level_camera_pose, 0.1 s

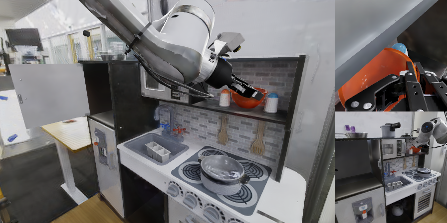R 257 93 470, 89 45 6, -2 18 -98, 8. Camera 360, 0 29 96, 100 1 0
R564523367589545506498518402008

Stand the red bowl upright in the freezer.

R557520361589545506497519402000
